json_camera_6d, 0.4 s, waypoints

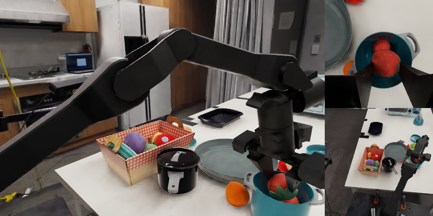R 246 156 437, 26 90 34, 49 18 -85, 39. Camera 367, -3 -96 -27
{"arm": {"position": [0.246, 0.156, 0.437], "rotation": [0.829, -0.394, 0.397, 0.493, 0.181, -0.851], "gripper": 0.039}}

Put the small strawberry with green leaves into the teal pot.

{"arm": {"position": [0.246, 0.177, 0.443], "rotation": [0.835, -0.373, 0.404, 0.495, 0.189, -0.848], "gripper": 0.033}}
